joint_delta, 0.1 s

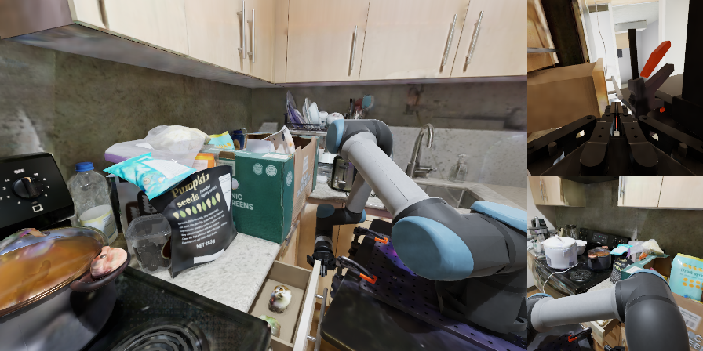R joints -229 -22 96 -68 -65 5, 355 -46 340, -27 96 10, -95 -28 14, 1. Camera 220 575 885, 50 -81 -31, -85 -53 1

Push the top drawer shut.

R499551504465500459499
